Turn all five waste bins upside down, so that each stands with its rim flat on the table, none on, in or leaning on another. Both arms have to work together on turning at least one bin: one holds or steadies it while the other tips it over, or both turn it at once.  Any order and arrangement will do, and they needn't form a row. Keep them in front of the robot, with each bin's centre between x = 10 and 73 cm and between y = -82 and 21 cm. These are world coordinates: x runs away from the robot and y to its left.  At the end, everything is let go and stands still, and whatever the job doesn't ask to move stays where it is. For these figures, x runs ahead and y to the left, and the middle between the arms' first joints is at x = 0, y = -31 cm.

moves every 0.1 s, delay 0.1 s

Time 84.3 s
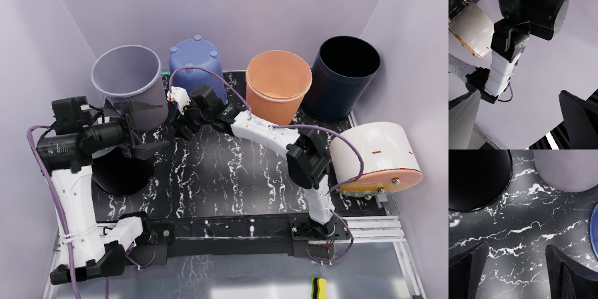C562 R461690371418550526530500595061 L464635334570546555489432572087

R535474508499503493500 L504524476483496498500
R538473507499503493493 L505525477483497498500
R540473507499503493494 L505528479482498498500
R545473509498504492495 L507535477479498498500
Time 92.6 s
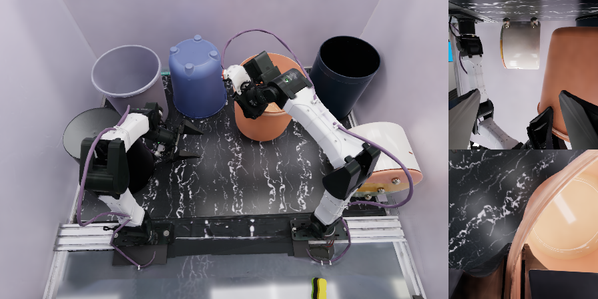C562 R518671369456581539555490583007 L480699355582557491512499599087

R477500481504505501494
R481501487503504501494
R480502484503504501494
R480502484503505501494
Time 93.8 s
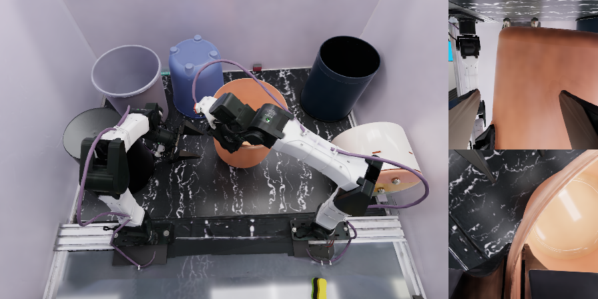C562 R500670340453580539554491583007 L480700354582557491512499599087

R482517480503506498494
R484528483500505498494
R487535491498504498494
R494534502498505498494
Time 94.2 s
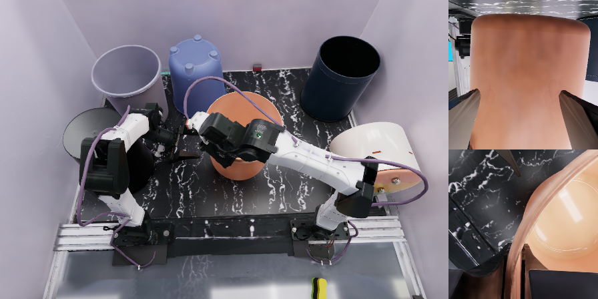C562 R496675331455581537554492584007 L480700354582557491512499599087

R497529507498505498494
R495517508500504500494
R494509509501503501494
R494505509501502501540
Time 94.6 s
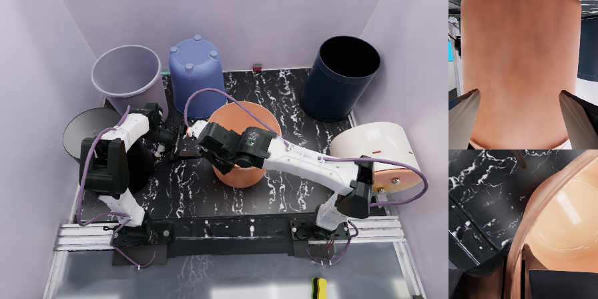C562 R496683329458583536556494582007 L480700354582557491512499599087

R496505508501502500540
R497506507501502499537
R499509506500502497505
R500511505499502496500
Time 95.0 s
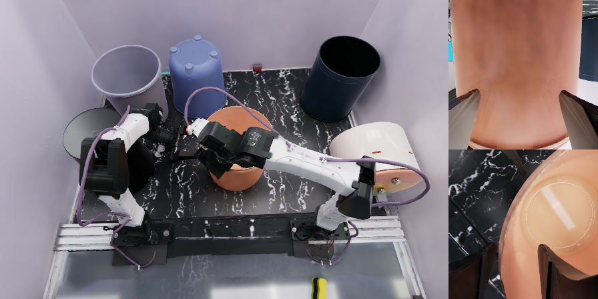C562 R495681330455581538557494582047 L480700354582557491512499599087

R500511504499501497500
R499511504499501497500
R499510503499501497500
R499494500
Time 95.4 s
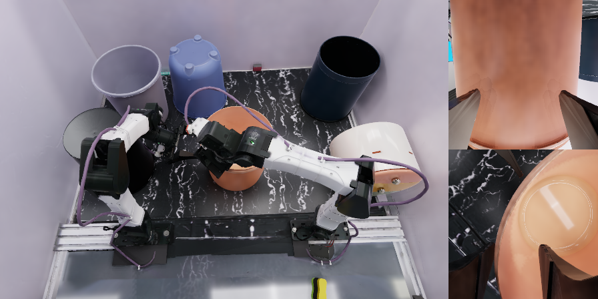C562 R495682331457582538558493581048 L480700354582557491512499599087

R499479499
R500466498
R502469496
R507477494
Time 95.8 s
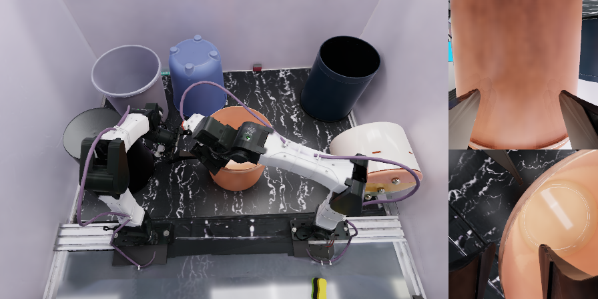C562 R493677332456581539558493581048 L480700354582557491512499599087

R508486493498500496500
R507487493497500496500
R506487494498500497500
R506488493498499498500
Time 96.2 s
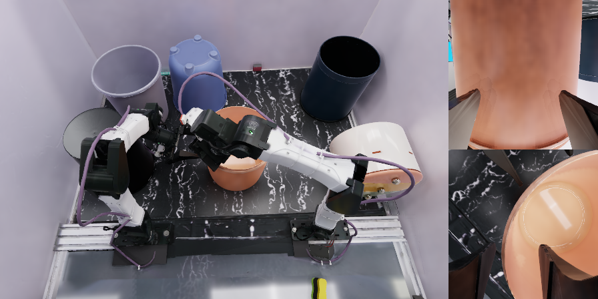C562 R493672332457581539558492581048 L480700354582557491512499599087

R506489493
R505489493
R504489494
R504491494
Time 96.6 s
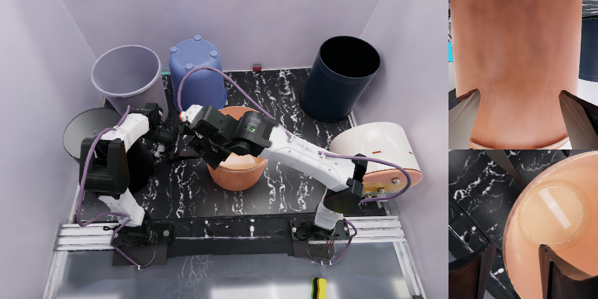C562 R493668332457581539558492581048 L480700354582557491512499599087

R504494494
R505496493
R504497494
R503498494
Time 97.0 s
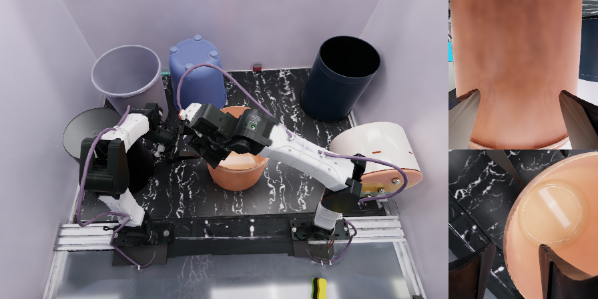C562 R493667332457582539558492581048 L480700354582557491512499599087

R503497494
R502497494
R502497495
R501498495
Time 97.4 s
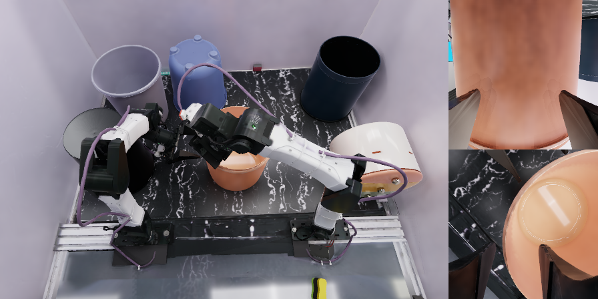C562 R494667332458582539558492581048 L480700354582557491512499599087

R500500496
R500500497
R499500498
hold
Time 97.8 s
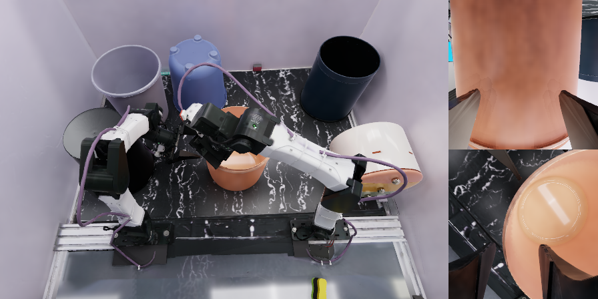C562 R495666331458583538558492581048 L480700354582557491512499599087

hold
hold
hold
R508495504498504502500 L498502506502503504500
R516491508495508504500 L497504512503505507500
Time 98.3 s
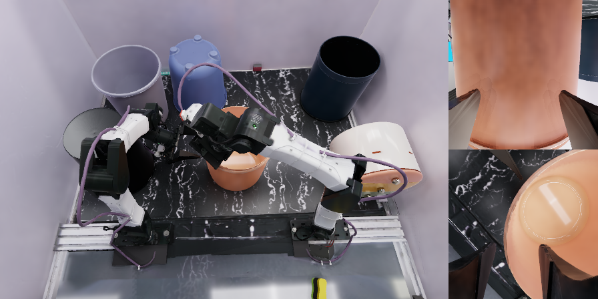C562 R494667331458583537558493581048 L480700354581557491512499599087

R528486514491513506506 L496513517506506508500
R539480519489517509506 L495524520509507508500
R536477515491515509505 L495527513507506507500
R538474511491515511500 L500523498503503502500
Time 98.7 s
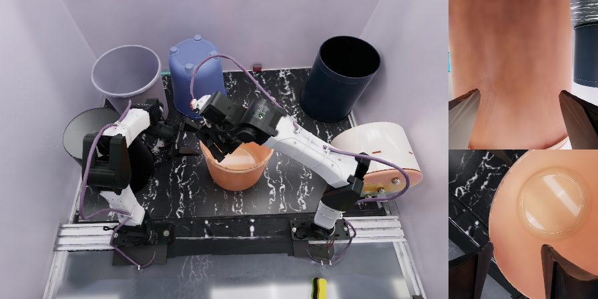C562 R501666336460585536568501573053 L479702358577563490515497599087

R537476509490514511500 L506516485499499498500
R531482507491512509500 L507512482497498496500
R535485511490514509507 L510504484496497492500
R536486510489515510507 L514495493499497488500
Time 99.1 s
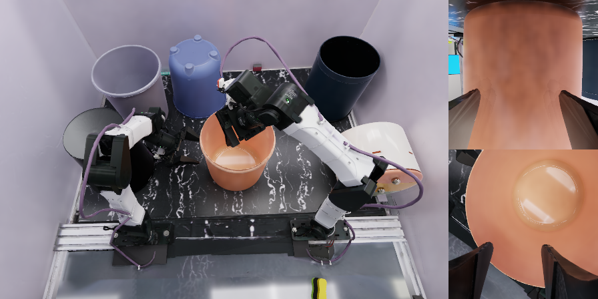C562 R511661342459584535578513561055 L479709352576564488515501599087

R529487505491511509505 L512494498500497488500
R533488508490514509500 L509493500500498490500
R533491507489515510500 L506492504501499493500
R537494510486517511508 L505491505502500494500
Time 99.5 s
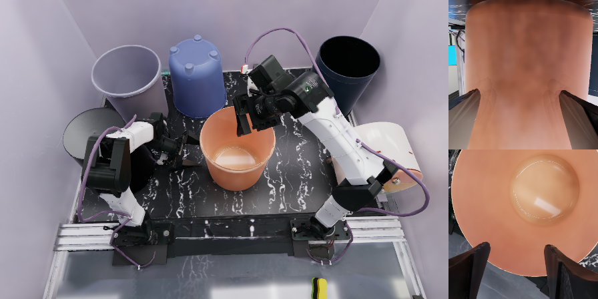C562 R520658347458584533585524546061 L481710350580559489513502599087

R541496514485520512508 L504493503501500495500
R538500511484519512509 L503493503501500495500
R533504508483518512500 L503494502501500496500
R530509507482517512506 L502496502
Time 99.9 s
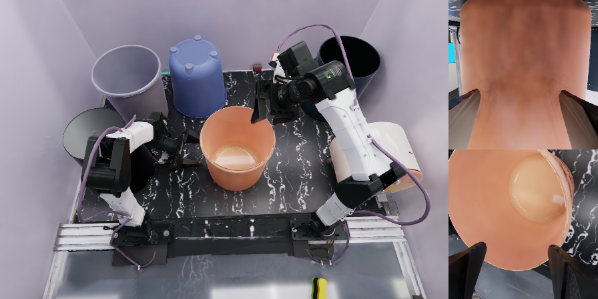C562 R532657354456584533590538522070 L482709351582557490513500599087

R529511507481517512500 L501498501
R526515508480517513506
R524518509479517513500
R521524509477517513506
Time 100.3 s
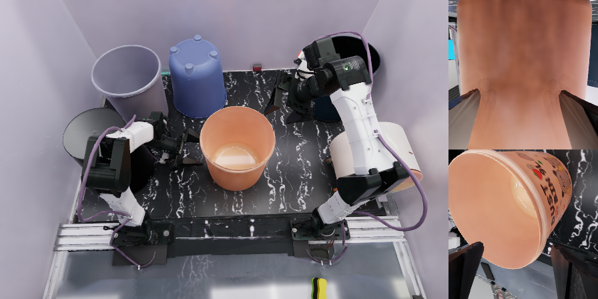C562 R542658359454584530587549498077 L483708351583555490513499599087

R519528510477517513500
R517529508476516513506
R515529507477516514500
R511529506477515514506
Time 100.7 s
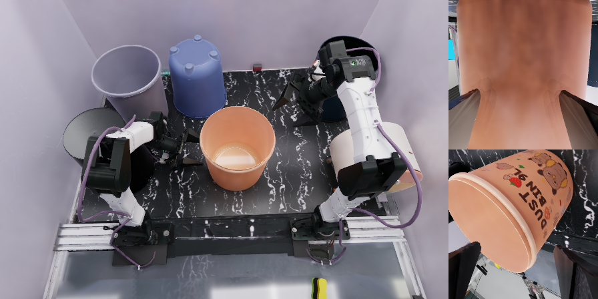C562 R549665363451584522579554471083 L483708351583555490513499599087

R509530505476515515500
R505531505477515515500
R504532504477515515500
R500533501476514514500
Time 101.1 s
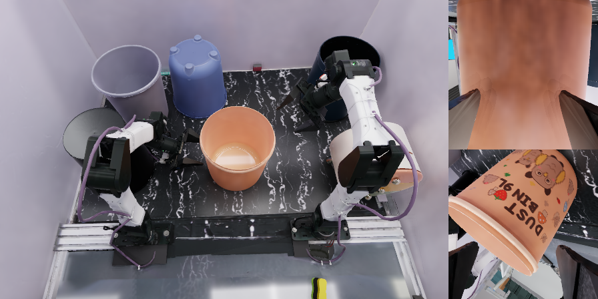C562 R553674365445582512567553448087 L483708351583555490513499599087

R497533499476514514500
R493534496475513514500
R490534493474513514500
R487534491473513514500
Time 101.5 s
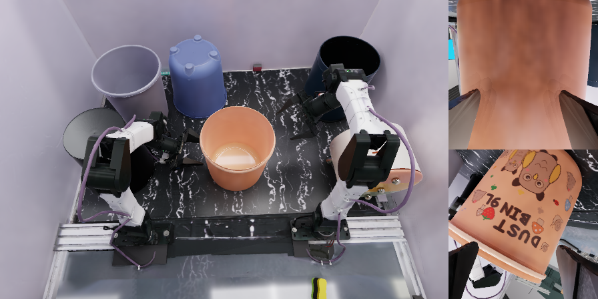C562 R552684365438579501555544429087 L483708351583555490513499599087

R485534490473513513500
R481534487472512513500
R480531486474511512500
R483522488480509511500
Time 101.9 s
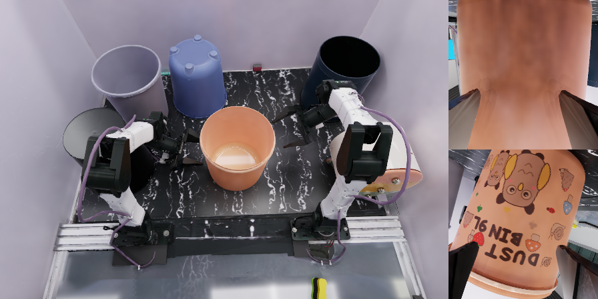C562 R549695362431572491542529414087 L483708351583555490513499599087

R483518488482507510500
R484514489484506509500
R484514488483506509500
R485514487484505508500
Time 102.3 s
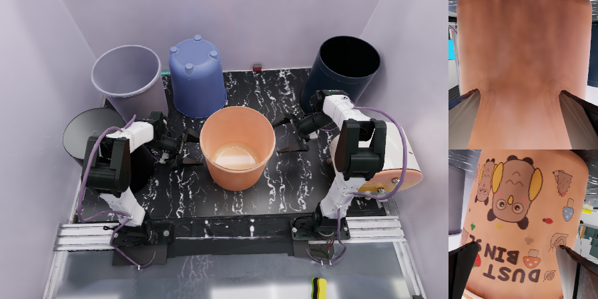C562 R545701360427567486535518408087 L483708351583555490513499599087

R488510488486505507500
R490508489488504507500
R491507490489504506500
R491508489488504506500
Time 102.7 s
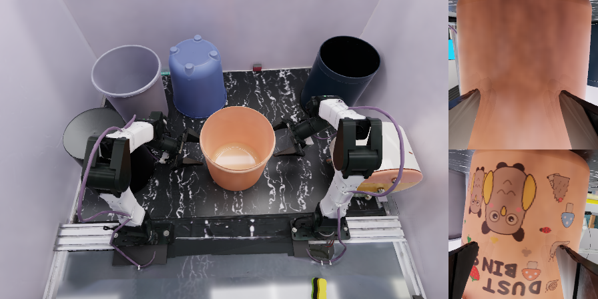C562 R543704359424563483531512406087 L483708351583555490513499599087

R491508488488503506500
R491507488488503507500
R493505489489503506500
R494503490491502505500
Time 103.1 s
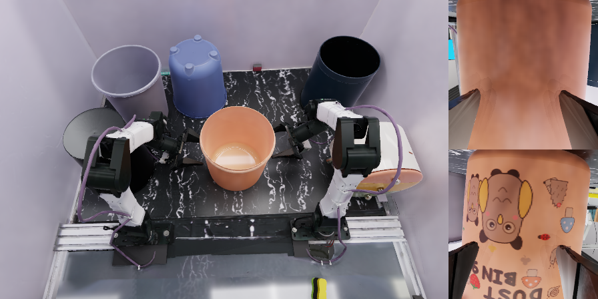C562 R542707358423561481529507404087 L483708351583555490513499599087

R495501491492502505500
R495500491493501505500
R495500490493501504500
R496500490493501504500
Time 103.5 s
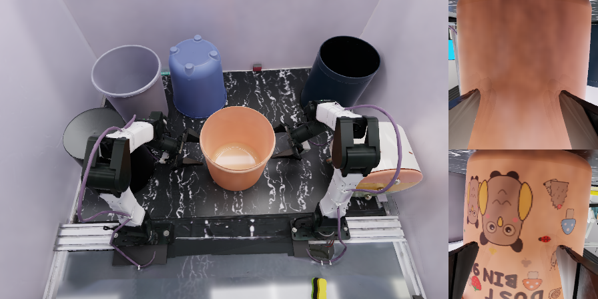C562 R541707358422559481528506404087 L483708351583555490513499599087

R497500491493501503500
R498499494495501503500
R499499496496500502500
R499499496
